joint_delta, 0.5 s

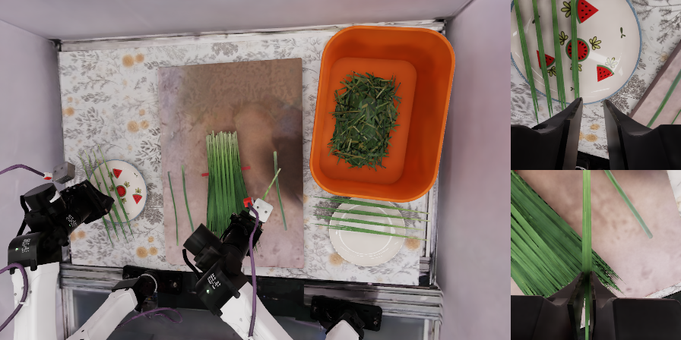R joints 54 112 99 -70 24 76, 260 -11 122, 39 -16 -91, -40 -92 0, 7. L joints 17 83 67 -54 -5 -10, 277 398 127, 31 18 -93, 47 -88 -1, 21. Camera 477 -119 872, -10 14 -99, 9 -98 -15

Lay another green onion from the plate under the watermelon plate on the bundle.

R495733835552410102499 L578542390671543597501
